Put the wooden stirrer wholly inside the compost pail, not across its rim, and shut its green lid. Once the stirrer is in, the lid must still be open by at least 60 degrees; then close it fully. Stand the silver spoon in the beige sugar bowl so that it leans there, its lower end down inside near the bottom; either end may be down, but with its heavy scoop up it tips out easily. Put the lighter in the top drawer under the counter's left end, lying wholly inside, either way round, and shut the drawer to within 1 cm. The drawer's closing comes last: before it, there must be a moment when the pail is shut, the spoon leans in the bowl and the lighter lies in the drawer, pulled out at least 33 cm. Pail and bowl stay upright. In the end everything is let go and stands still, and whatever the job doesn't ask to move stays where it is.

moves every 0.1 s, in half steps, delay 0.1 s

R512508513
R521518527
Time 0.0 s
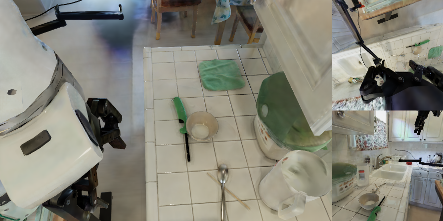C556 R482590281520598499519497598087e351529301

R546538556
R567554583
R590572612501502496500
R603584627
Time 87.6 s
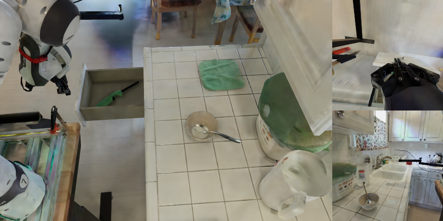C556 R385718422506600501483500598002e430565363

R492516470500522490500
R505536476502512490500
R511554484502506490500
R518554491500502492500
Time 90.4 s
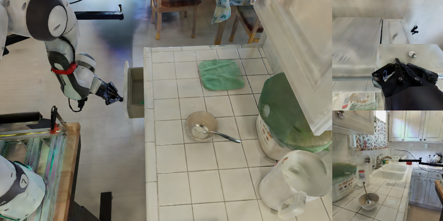C556 R453733424565576507492498600000e420577373

R618502501496502487500e556528485
R606504499496502491500e561526482
R595504495495500495500
R581504492493500496500
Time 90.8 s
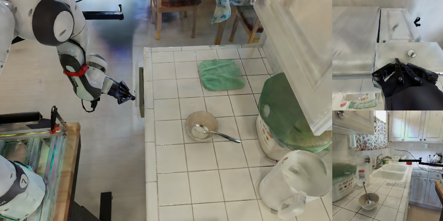C556 R467733426568573508492496600000e424579372

R567504491492500498500
R551506492492500498500
R541506490492498500500
R537508489492498500500e545512480
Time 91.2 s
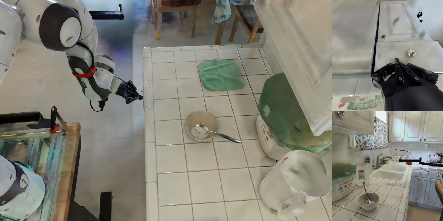C556 R474733427569572507493496600000e427581371

R535508489492498500500e545512478
R529506487492498500500
R525506487490500500500
R521506486490500500500
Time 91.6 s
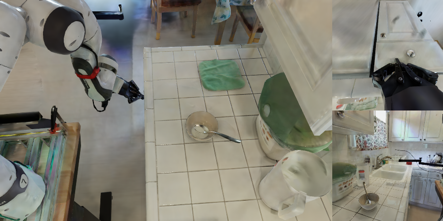C556 R476733427569572508492496600000e430582370

R517506485490500500500
R515506485492500498500
R515506485492500498500
R513504484492500498500
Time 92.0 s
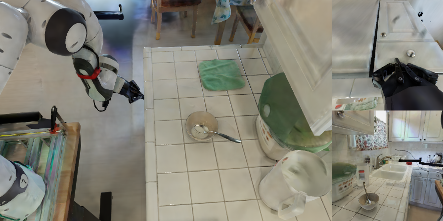C556 R477733427569572508492497600000e431582369

R513504484494500499500
R509504487
R506502491
R505500493
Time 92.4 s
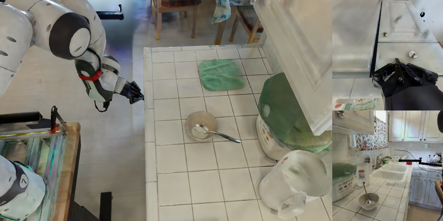C556 R478734426569572506492499600000e433583368

R505498495
R505496497
R505496497
R505496497
R505496497
R505496497
R505496497
R505496497
R505496497
R495486497
R483476494
R462458494498500500517
R440440492500500500517
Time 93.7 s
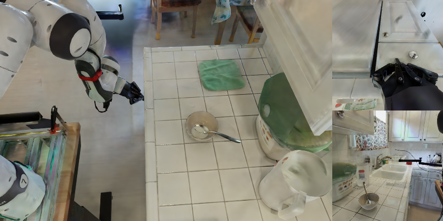C556 R478734425570572505492500600002e433582368

R422426492500500502540
R408418492500500502540e474414487
R408424490500502502540e474420487
R415434485501502504540
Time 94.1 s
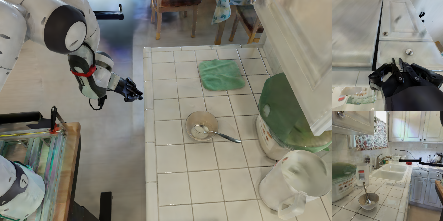C556 R471726427571570506491501600033e431576367

R436454481501504506540
R455468481501504506540
R467478481501506506535
R468484485501506506525
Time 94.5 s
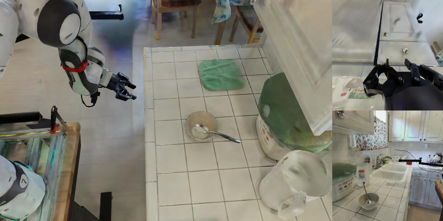C556 R467722426571570506490501600072e430572366

R468486487501506506516
R465486491501504506506
R469486494
R478488496
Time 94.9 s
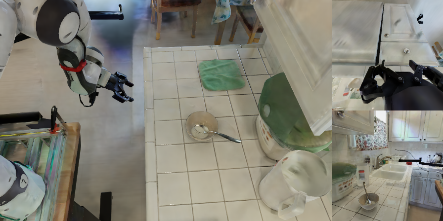C556 R464721424570572505492501600087e430570366

R490492498
R496498501
R497502504
R497506504
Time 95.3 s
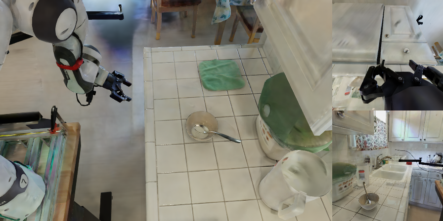C556 R463719424569572505492501600087e429568365

R499506504
R502506502
R504504503
R504504503
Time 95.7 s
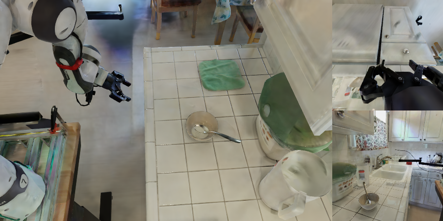C556 R462719424569572505492501600087e429568366

R503504505
R501502504
R501502504
R501502504
R501502504
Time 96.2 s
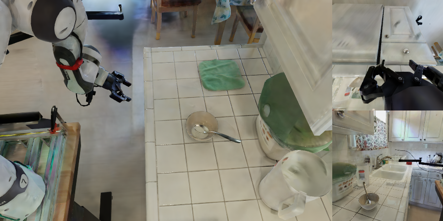C556 R463719424569572505492501600087e428568366

R502504502
hold
R500504500
R500504500
R498504500
R498504500
R500504500
hold
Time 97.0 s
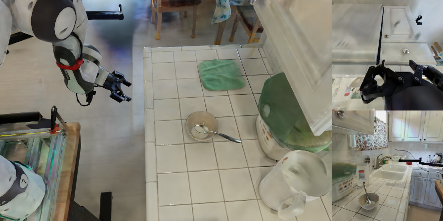C556 R463720424569572505492500600087e428568366

done
